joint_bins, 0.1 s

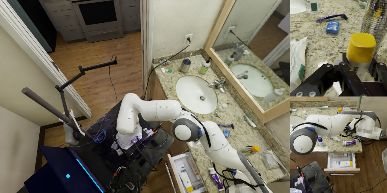R joints -56 65 -51 -74 97 71 45, 650 269 74, -29 85 -43, 95 32 1, 36. Camera 296 -186 996, -35 39 -85, 74 67 0

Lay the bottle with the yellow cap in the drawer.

135 120 121 118 122 129 123 0
